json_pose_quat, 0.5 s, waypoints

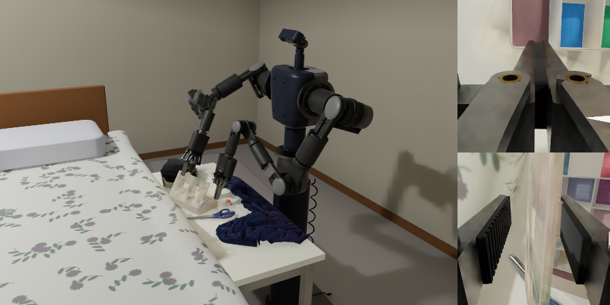R 525 -34 139, 44 14 -89, -78 -42 -46, 32. L 409 50 45, 28 -3 -96, 43 -89 16, 0. Camera 948 1676 879, -32 -88 -34, -94 34 0
{"right": {"position": [0.525, -0.034, 0.139], "rotation": [0.180, -0.828, 0.507, -0.156], "gripper": 0.032}, "left": {"position": [0.409, 0.050, 0.045], "rotation": [0.050, 0.963, 0.230, 0.132], "gripper": 0.000}}

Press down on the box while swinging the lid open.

{"right": {"position": [0.549, -0.022, 0.155], "rotation": [0.169, -0.833, 0.510, -0.134], "gripper": 0.033}}
